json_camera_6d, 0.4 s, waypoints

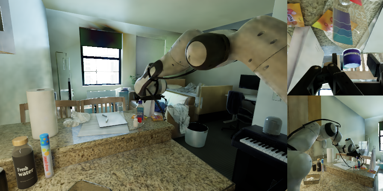R -21 46 1030, -24 63 74, -94 4 -35, 55. Camera 539, 3 -98 -19
{"arm": {"position": [-0.021, 0.046, 1.030], "rotation": [0.252, 0.774, -0.582, -0.937, 0.044, -0.346], "gripper": 0.055}}

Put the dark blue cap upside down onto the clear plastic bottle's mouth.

{"arm": {"position": [-0.006, 0.014, 0.986], "rotation": [0.251, 0.773, -0.583, -0.937, 0.043, -0.347], "gripper": 0.055}}
